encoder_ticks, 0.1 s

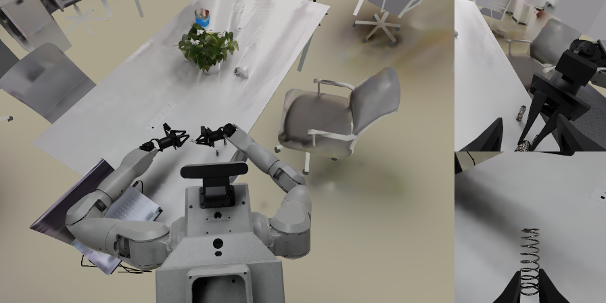R joints -40 -22 55 74 -23 -10 53, 616 116 164, 0 91 -42, 100 1 3, 15. L joints 32 59 -54 -94 74 2 34, 616 172 251, 46 -88 -11, -82 -47 32, 46. Camera -122 -24 1362, 48 -2 -88, -7 -100 -2
1589,1793,2679,2890,1781,1933,2646,15,2414,2722,1438,978,2892,2073,2432,46

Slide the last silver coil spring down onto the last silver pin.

1591,1791,2658,2870,1754,1975,2672,7,2420,2695,1430,1020,2892,2083,2465,47
